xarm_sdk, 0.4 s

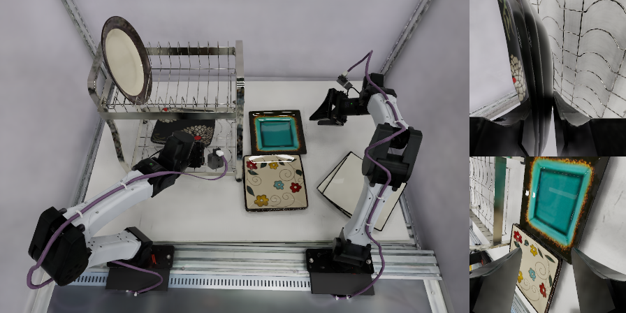R 458 -263 140, 37 74 -56, 23 -66 -71, 59. L 318 183 178, 77 -19 -61, -62 3 -78, 17. Camera -176 8 968, 50 2 -87, 2 -100 0
right.set_servo_cartesian([458.5, -263.2, 139.6, -128.2, -24.8, -8.5])
right.set_gripper_position(554)
left.set_servo_cartesian([318.3, 182.5, 177.6, -128.0, -5.5, -99.6])
left.set_gripper_position(161)

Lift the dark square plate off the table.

right.set_servo_cartesian([486.1, -270.5, 76.9, -114.4, -8.6, -16.6])
right.set_gripper_position(552)
left.set_servo_cartesian([330.6, 201.4, 199.3, -122.1, -5.5, -91.7])
left.set_gripper_position(0)
